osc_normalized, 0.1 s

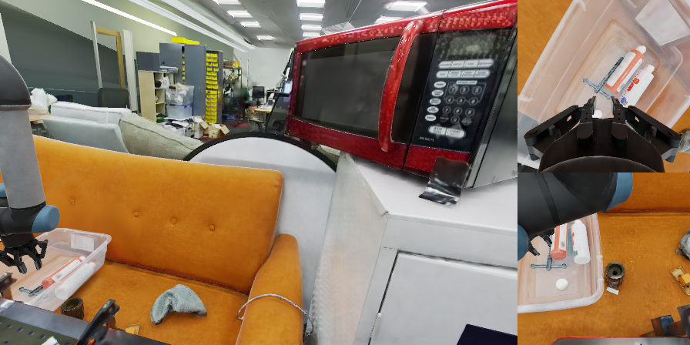R 423 309 129, 7 -6 -100, 64 -76 9, 31. Camera -121 -559 788, 93 17 -34, 21 -98 8

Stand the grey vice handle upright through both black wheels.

[-0.006, 0.006, -0.023, 0.024, -0.020, -0.115, 0.28]
